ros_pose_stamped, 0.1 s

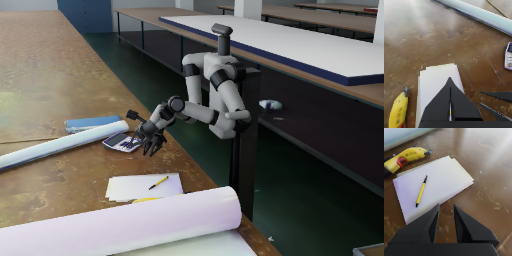R 476 216 91, 53 55 -65, 71 -70 -2, 30. L 560 297 179, 68 -29 -67, -39 -92 0, 0. Base. Camera 852 1862 823, -31 -89 -34, -94 33 0
right_pose: {position: {x: 0.4761, y: 0.2161, z: 0.0907}, orientation: {x: -0.840, y: -0.347, z: -0.383, w: 0.168}}
right_gripper: {position: 0.0303}
left_pose: {position: {x: 0.5595, y: 0.2967, z: 0.1788}, orientation: {x: 0.897, y: -0.182, z: 0.395, w: 0.081}}
left_gripper: {position: 0.0000}
base: {forward: 0.0000, left: 0.0000, turn_left: 0.000}

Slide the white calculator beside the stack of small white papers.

right_pose: {position: {x: 0.4748, y: 0.2027, z: 0.0905}, orientation: {x: -0.838, y: -0.352, z: -0.380, w: 0.169}}
right_gripper: {position: 0.0220}
left_pose: {position: {x: 0.5639, y: 0.2846, z: 0.1806}, orientation: {x: 0.893, y: -0.198, z: 0.396, w: 0.081}}
base: {forward: 0.0000, left: 0.0000, turn_left: -0.002}
